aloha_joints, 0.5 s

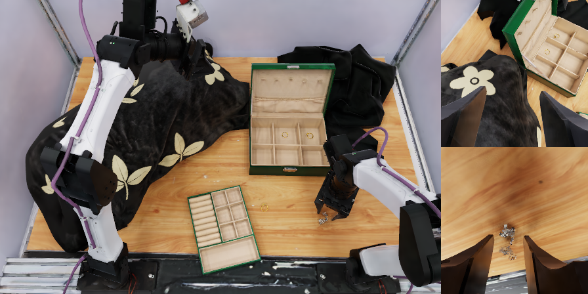R joints 12 78 39 -49 2 41, 170 -252 23, 4 -3 -100, -48 -87 1, 36. L joints -16 108 120 -45 43 24, 444 73 330, 40 -81 -42, -89 -45 1, 61. Camera -147 11 952, 49 3 -87, 1 -100 -3
[-0.279, 1.883, 2.088, -0.791, 0.745, 0.419, 0.70, 0.213, 1.368, 0.682, -0.848, 0.038, 0.721, 0.42]

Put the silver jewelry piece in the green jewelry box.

[-0.279, 1.883, 2.088, -0.791, 0.745, 0.419, 0.70, 0.211, 1.389, 0.677, -0.822, 0.039, 0.713, 0.43]
